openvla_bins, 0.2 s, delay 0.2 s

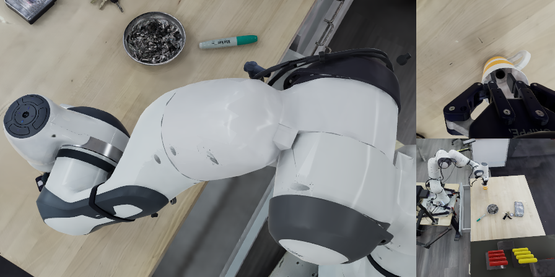R -255 90 1044, 0 36 93, -91 40 -15, 28. Camera 1057, 0 -37 -93

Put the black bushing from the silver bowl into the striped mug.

127 121 111 128 128 128 82
